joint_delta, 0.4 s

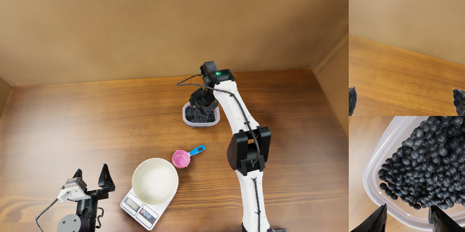R joints 10 142 136 -75 -16 62, 503 -119 102, 9 30 -95, -77 -59 -26, 36. L joints 4 2 2 -5 2 -14, 246 258 195, 100 3 -8, 5 -97 25, 88. Camera 71 -4 865, 47 -2 -88, -7 -100 -1

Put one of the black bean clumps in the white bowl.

R500492482505497500501
